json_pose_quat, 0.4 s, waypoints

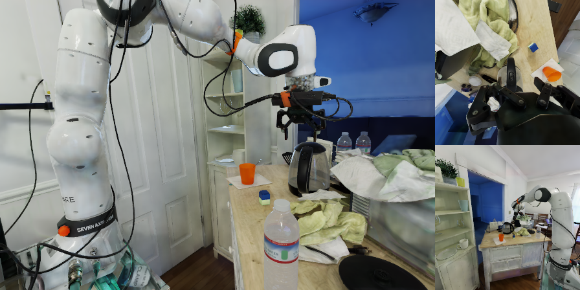R 321 570 239, -4 20 -98, -98 -19 0, 88. Camera 615 -129 385, -69 70 -21, 72 69 -5
{"arm": {"position": [0.321, 0.570, 0.239], "rotation": [0.064, -0.768, 0.632, 0.080], "gripper": 0.088}}

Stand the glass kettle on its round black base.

{"arm": {"position": [0.322, 0.623, 0.181], "rotation": [0.064, -0.768, 0.632, 0.081]}}
